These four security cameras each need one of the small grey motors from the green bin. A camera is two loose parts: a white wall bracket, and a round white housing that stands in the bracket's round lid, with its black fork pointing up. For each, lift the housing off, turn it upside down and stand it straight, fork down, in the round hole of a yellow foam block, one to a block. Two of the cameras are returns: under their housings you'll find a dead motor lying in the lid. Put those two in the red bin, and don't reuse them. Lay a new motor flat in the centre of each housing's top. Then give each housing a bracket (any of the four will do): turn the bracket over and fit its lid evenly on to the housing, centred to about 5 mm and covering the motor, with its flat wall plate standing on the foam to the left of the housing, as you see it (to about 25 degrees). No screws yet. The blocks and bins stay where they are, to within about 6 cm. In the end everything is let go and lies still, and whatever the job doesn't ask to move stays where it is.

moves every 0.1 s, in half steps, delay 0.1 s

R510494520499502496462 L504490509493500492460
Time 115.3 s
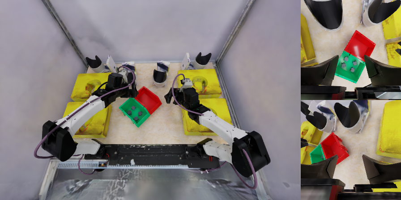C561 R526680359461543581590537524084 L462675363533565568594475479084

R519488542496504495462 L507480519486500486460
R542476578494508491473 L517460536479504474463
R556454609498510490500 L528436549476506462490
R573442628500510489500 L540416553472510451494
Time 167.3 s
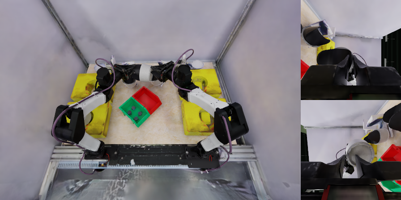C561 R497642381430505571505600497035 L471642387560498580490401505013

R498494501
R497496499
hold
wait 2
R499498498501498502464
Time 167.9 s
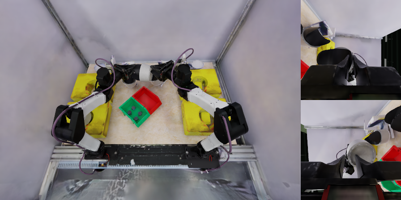C561 R497641381431505572505600498035 L471642387560498580490401505013

R499498498501498502464
R499498498501498502478
hold
hold
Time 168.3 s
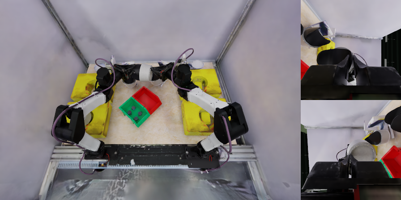C561 R497641381431505572505600499003 L471642387559498580490401505013

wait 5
L502500499500500500530
L502500499500500500530
L502500499500500500527
R503494501
R504492500 L497504503
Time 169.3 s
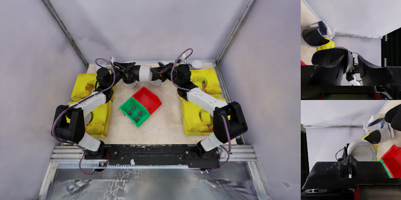C561 R496642381430505571505600498003 L471641387560497580490401504042

R504492500 L497506503
R504492500 L497504503
R504492500 L497504503
R504492500 L497504503
R534494489 L471506497
R561498476500502500497 L445508487498496501500
R582464469507502491497 L418522472495494515493
R595422473516502481497 L399542463491492527493
R589404475524504463497 L403540461493490546495
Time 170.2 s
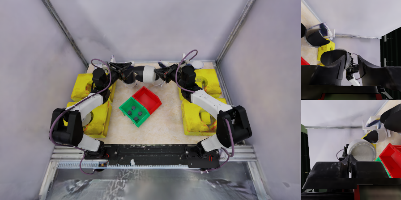C561 R504640379431505572506600498003 L464640385558497581491400502038

R578404473526502447497 L417542464492490561500
R577432476522504431497 L423562464484490573500
R585470481513508419497 L419574465477488578500
R594528493499510410497 L410580458472488580500
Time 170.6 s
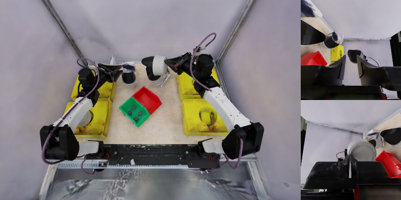C561 R517621377436506577526596514003 L450639380551509586516401502036

R600568501486510406497 L404586448467488580500
R608590502479510403497 L399588435463490579500
R618600505472508403498 L397586425460490578500
R628608503466508404498 L393580411458494577500
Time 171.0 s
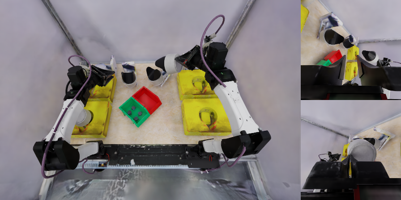C561 R531620378448527581561578513003 L437644373537533587548413512036

R637608497461506403497 L393574400455496576500
R643606490458504405497 L391564388451498576500
R646604487454502406497 L392558380447500573500
R649604484452502412498 L394552370444502570500
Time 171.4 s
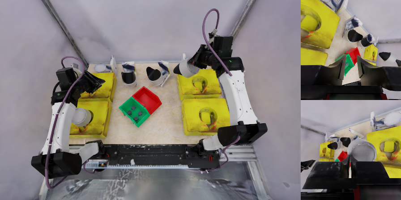C561 R550631381470554579588548501003 L422649360518555582573437526036

R650602481450502417498 L397550360441504567500
R622608482455500430497 L404544355438506561500
R595610484460498443498 L409536353437508558500
R558584483474496461497 L422532365441508547500
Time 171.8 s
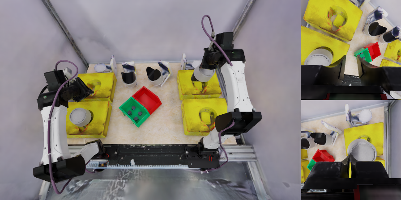C561 R568643383495573568599515492003 L408650343497572569588469537036

R536562488483496474497 L435530380445508541500
R525538492491498484497 L457544414455508527500
R519520494496498489498 L476554445463508515500
R516514491494498491497 L486548469474506506500
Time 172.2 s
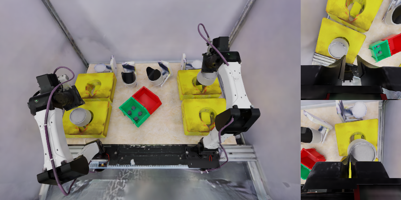C561 R572650383501577564600504493003 L399652329484582555592492538036

R514512488494498491498 L491544478477504503500
R516512485493500492498 L493536481482502498500
R515514483493500492497 L494530485485500500500
R513512484493500492498 L496530484484500498500
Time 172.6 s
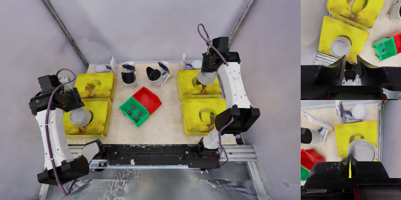C561 R572651383502576564600503493003 L398654328483583553593496536036

R511510485491500495498 L497530486484500498500
R506504487 L497526488486500497500
R502500488 L496520491488498498500
R500498494 L498512494493498499500
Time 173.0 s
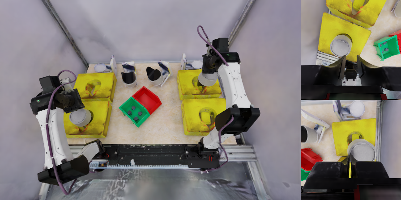C561 R574652382504578562600500493003 L398656326484586549593497536036

R499496496 L499504496
R498494501
R499492503
R499492503
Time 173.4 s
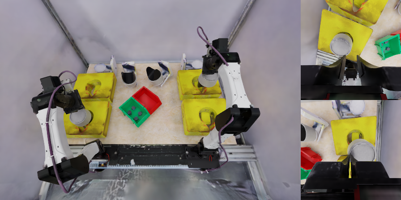C561 R574653381504579561600500493003 L398658326484587547593498536036

R500492504
R500492504
R500492504
R499494503
R499496503
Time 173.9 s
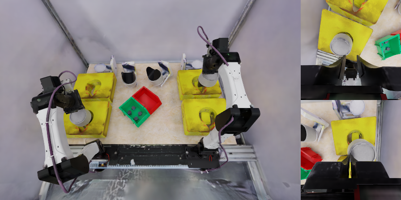C561 R574652381504579561600500493003 L398658326484587547593498536036

hold
hold
hold
hold
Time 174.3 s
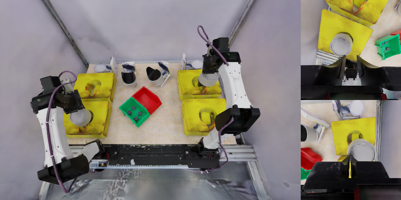C561 R574652381504579562600500493003 L398658326484587547593498536036

hold
R498496518504500500497 L494508502518500508500
R498490533509500501498 L488516503537500517500
R498494555512500502498 L487534505537500517500
R498506572512500502498 L487536516535502516500
R496524581508500503498 L485534534524504512500
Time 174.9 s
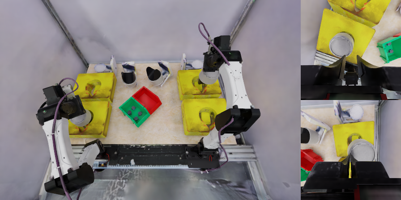C561 R574648384505576565600500493003 L397663322479581555593499538036

R496532581506500504498 L485542538514504507500
R496542560501498504498 L487538533510502504500
R494546539500500504498 L488528529510502504500
R496534521 L491520525510502504500
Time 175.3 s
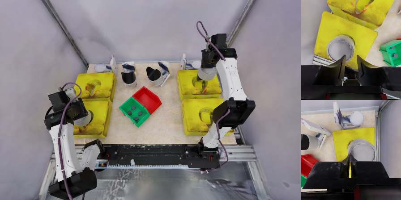C561 R574652393505575566600500493003 L396670325477578558593500537036

R496528512501500504498 L492516523508502503500
R495532509 L496510517508502503500
R496536506 L498506512505502502500
R495526504 L499504509
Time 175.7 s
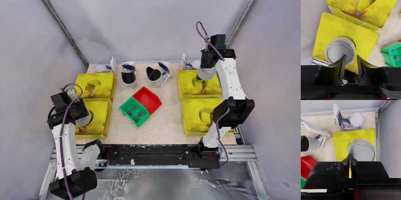C561 R574653394505574567600500493003 L395673326476577560593500538036

R495522504 L500506506
R495520504 L502506506
R494520502 L502506506
R496518501 L502506506
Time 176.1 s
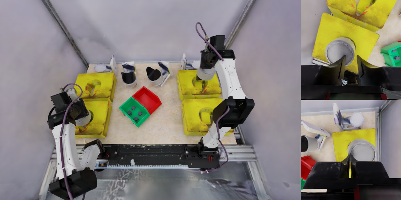C561 R574654394505574567600500493003 L395673327476576560593500538036

R496518501 L501506504
R496514500 L502506499
R498504501 L501506497
L502506495
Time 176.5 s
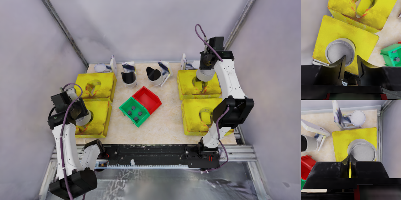C561 R574657394504575566600501493003 L395673328475575562593500537036

R500496500 L502506495
R500496500 L505506496
L505506496
L502506495
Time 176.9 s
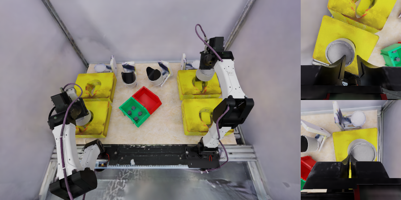C561 R574657395503574567600502493003 L395673328475575562593500537036

L502506495
L502506495
L503504497
L503502497
L501500497
hold
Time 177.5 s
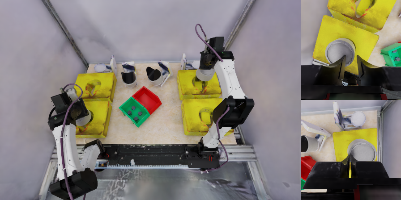C561 R574657395503574567600502493003 L395673327475575562593500537036

hold
R500506500497500499498
R501512502
R499516503496500500498
R500520504494500500498
R500526504492500501498
R499530507491500499498
R501536508489500500498
R499540509489500500498
R499544509487500501498
R500550511487500499498
R501556513485500500498
R500554511485500500498
R498554512485500500498
R500552511485500500498
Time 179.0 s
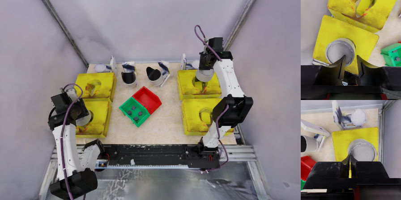C561 R574659395503576565600502493003 L395673327475575562593500537036

R499550509487500501498
R499550509487500501498
R499550509487500501498
R499552509485500500498
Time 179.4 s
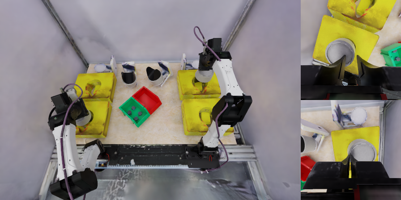C561 R574661396503577564600502493003 L395673327475575562593500537036

R500558511485500500498
R500560511485500500498
R499552509485498500498
R499550509486500501498
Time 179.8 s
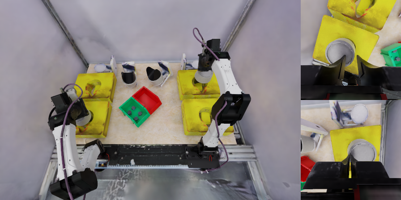C561 R574664397503578562600501493003 L395673327475575562593500537036

R499552509486500501498
R499550507487500501498
R500546506487500499498
R500546506487500499498
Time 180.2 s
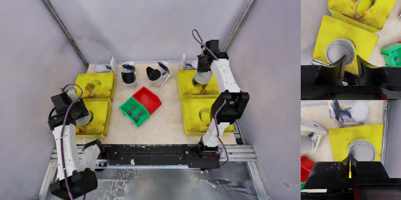C561 R574667397503580560600501493003 L395673327475575562593500537036

R500548506487500499498
R500550506487500501498
R500548506487500501498
R500548506487500501498
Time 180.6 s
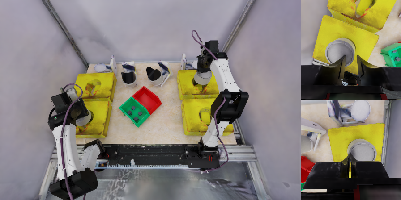C561 R574669397503581559600501493003 L395673327475575562593500537036

R500552506487500499498
R500548506487500499498
R500544504487500501498
R500538504489500500498
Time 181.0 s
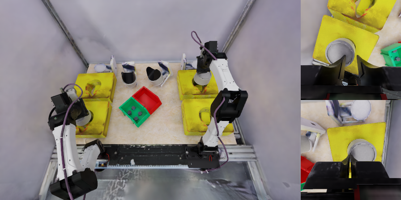C561 R574671397503582558600501493003 L395673327475575562593500537036

R500534504489500500498
R500534504489500500498
R500534504489500500498
R499528503492500501498
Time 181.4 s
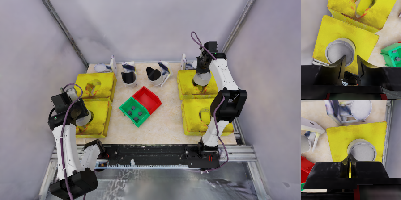C561 R574672398503582557600501493003 L395673327475575562593500537036

R500500500500500500497
R500500500
hold
hold
R500500500500500500517 L501500497500500500465
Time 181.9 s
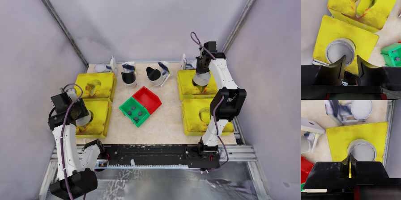C561 R574673398503583556600501493003 L395673327475575562593500537036

R500500500500500500517 L501500497500500500465
R500500500500500500515 L504502499499500498479
L492502497
L492502497
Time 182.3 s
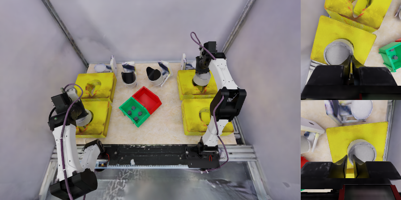C561 R574673398503583556600501493018 L397673328478574563594498535003

L492502497
L492502497
L492502497
L492502497
R500466494509500501500 L492502497
R499430487517500500500 L492502497
R470392490523496499527 L492502497
R441356493528494500527 L492502497
R391378492522486496519 L492502497
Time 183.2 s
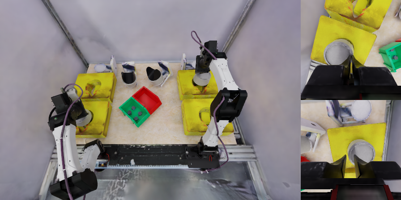C561 R573668399503581559600501493035 L396673328478574563594498535003

R347422484510478494500 L492502497
R323468478506476489500 L492502497
R324484484507480486500 L492502497
R334484493517488484500 L492502497
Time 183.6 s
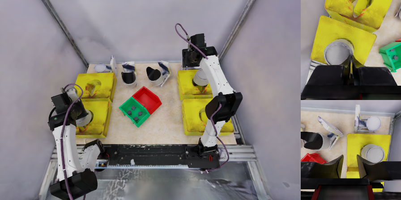C561 R549656399496575566600499508045 L396673328478574563594498535003

R340482499523492482500 L492502497
R342486498530498484500 L494502496
R341482501535500486500 L494502496
R342484503541506490500 L492502497
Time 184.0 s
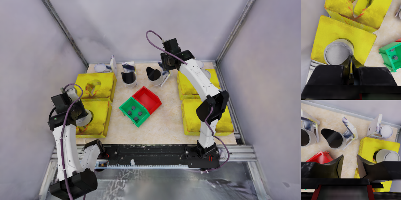C561 R520655396494569572598490519045 L396673328478574563594498535003

R342486503545510493500 L492502497
R344494502548514500500 L494502496
R345498499548518507500 L494502496
R356506500546520514500 L492502497
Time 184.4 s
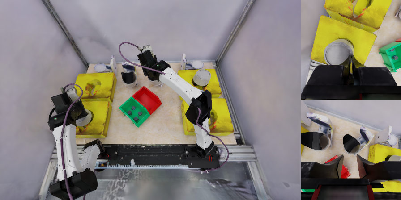C561 R492658393494557582596482520045 L396673328478574563594498535003

R364514500544522519500 L494502496
R393522508536520520500 L494502496
R416524516532516520500 L494502496
R453514523524514516500 L492502497
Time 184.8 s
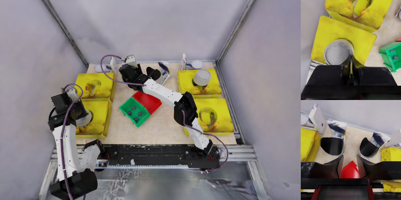C561 R470667391495543590597483514045 L396673328478574563594498535003

R475502525518512512500 L492502497
R495488519513510510500 L495502498
R500482511509508507500 L494502496
R503480507507508506500 L492502497
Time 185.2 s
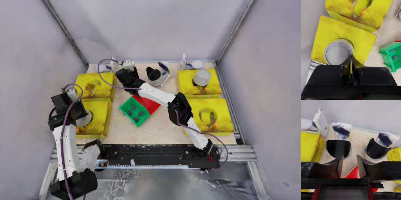C561 R464670394495537593598486511045 L396673328478574563594498535003

R504484505506508504500 L494502496
R504484505506506504500 L494502496
R506490504505506502500 L494502496
R505494502 L494502496
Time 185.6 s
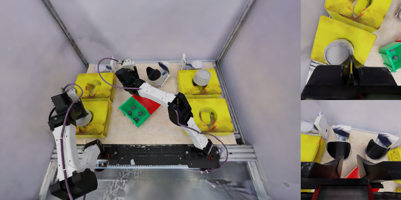C561 R464669394496535593599488509045 L396673328478574563594498535003

R504496500 L494502496
L494502496
L494502496
L494502496
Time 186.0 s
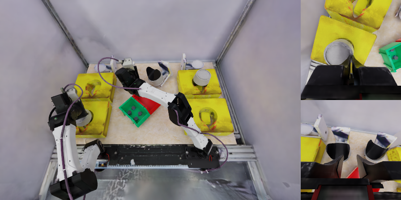C561 R465668395497534594599488507045 L396673328478574563594498535003

L494502496
R499504498 L495502498
R499504498 L494502496
L494502496
R499504498 L494502496
L494502496
L495502498
L495502498
L495502498
R498512501496500495500 L493486505
R494520502492502490500 L493468514497498499498
R492524518495500493500 L492464518495498498498
R490528534 L494458522496498495498
R497534542 L498454522500500496498
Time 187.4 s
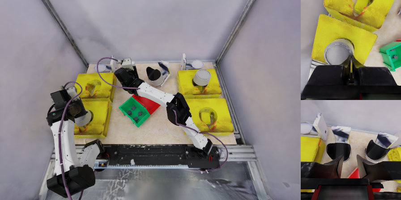C561 R464670396498535594599487507045 L396673329480579558593498535003

R500528548500498500500 L500456522505500496498
R503520540 L502454521507500497498
R501512536 L503462518510500498498
R495506530 L504470516513500499498
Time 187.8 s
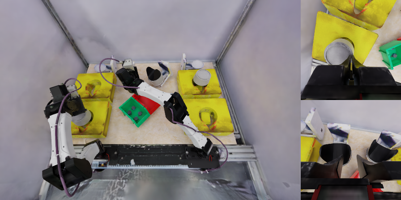C561 R465676401500536593599486506045 L395672330482584552593498536003

R490508528502494499500 L504474516513502501498
R491508527 L503478514513502501498
R493500525 L503478514513502501498
R494498524 L503478514513500501498
